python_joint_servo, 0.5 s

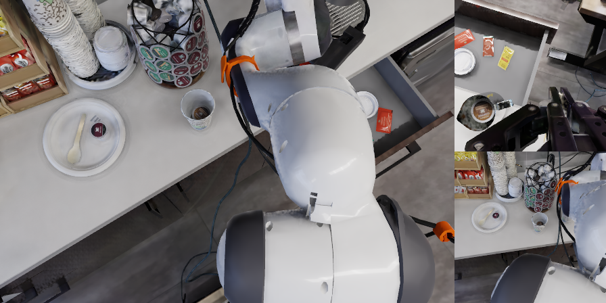R joints -23 8 -8 -116 -18 108 -43, 391 -325 225, -39 -13 -91, -32 95 1, 8. Camera 163 25 1086, 23 -13 -96, -49 -87 0
arm.servo_j([-0.409, 0.139, -0.142, -2.025, -0.309, 1.877, -0.748])
arm.gripper.move(0.008)

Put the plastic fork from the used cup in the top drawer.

arm.servo_j([-0.474, 0.011, -0.196, -2.334, -0.304, 2.178, -0.780])
arm.gripper.move(0.000)
